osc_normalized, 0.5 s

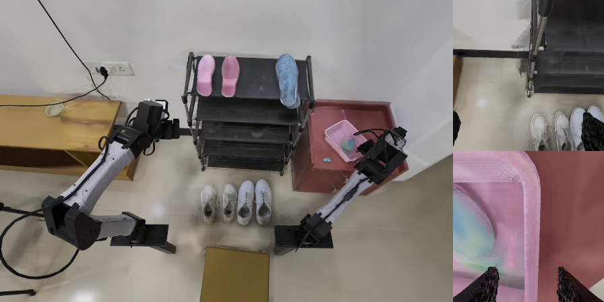R 399 -674 52, 29 5 -96, -83 -49 -27, 45. L 352 201 388, 70 -6 -71, -6 -100 2, 90. Camera -143 -46 1118, 47 3 -88, 1 -100 -2

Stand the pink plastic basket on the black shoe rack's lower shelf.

[-0.004, 0.000, 0.002, 0.000, 0.000, 0.000, 0.07, 0.000, 0.000, 0.000, 0.000, 0.000, 0.000, -0.91]
